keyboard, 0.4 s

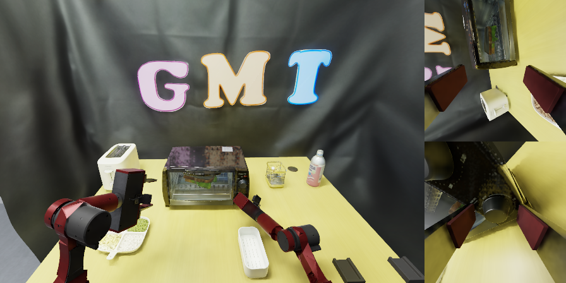R 120 570 668, -28 28 92, 71 71 0, 56. L -211 426 541, 30 48 83, -16 88 -45, 75. Base. Camera 640, 0 41 91, 100 1 0

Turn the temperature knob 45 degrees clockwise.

R> d4 r29 s22 i1 e1 x2 L> x1
